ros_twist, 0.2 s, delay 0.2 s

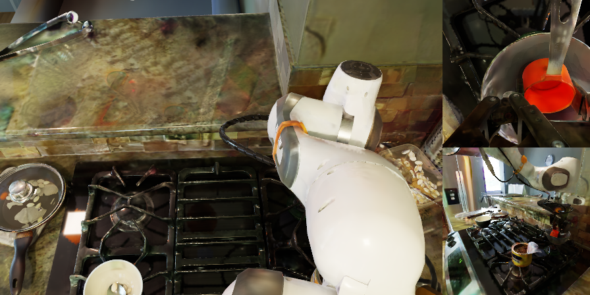R 628 -236 106, -2 4 -100, 33 95 3, 51. Camera 150 -3 873, 61 -1 -79, -3 -100 -1

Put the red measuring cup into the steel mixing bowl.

twist: {linear: {x: 0.000, y: 0.000, z: 0.000}, angular: {x: 0.00, y: 0.01, z: 0.01}}
gripper: {position: 0.011}
